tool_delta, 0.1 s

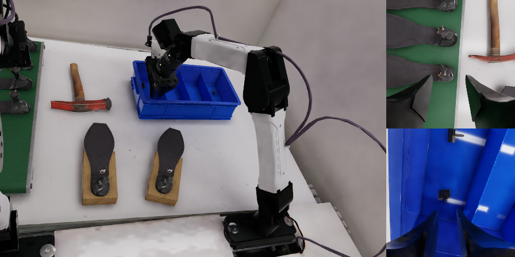R 80 649 767, -22 92 33, 86 3 51, 25. L -275 529 606, -13 67 73, 94 -15 31, 46. Camera 715, 22 69 69, 95 -30 0

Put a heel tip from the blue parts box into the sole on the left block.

R509495504502502497499 L500500500500500500501
